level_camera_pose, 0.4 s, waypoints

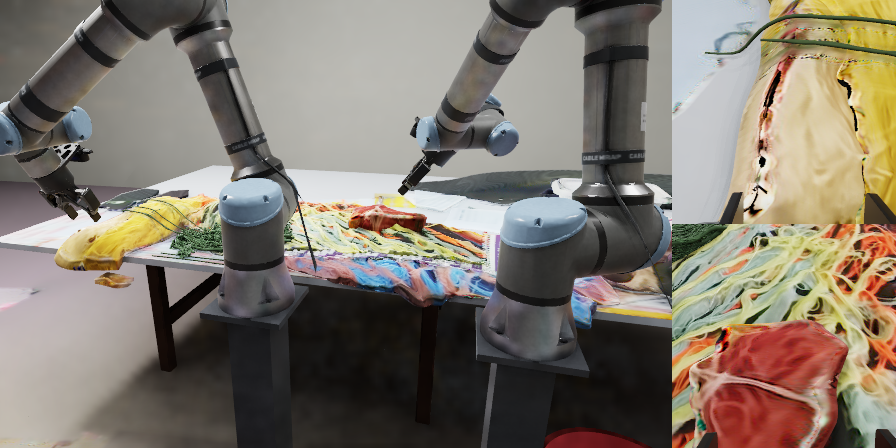R 178 281 1182, -61 77 18, 27 -2 96, 88. L -650 335 1107, 15 87 48, 95 0 -30, 72. Camera 425, 0 31 95, 100 0 0
R545570546439577518527498596088 L337584527515587548595500470072

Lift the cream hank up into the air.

R537537549445582515527500596088
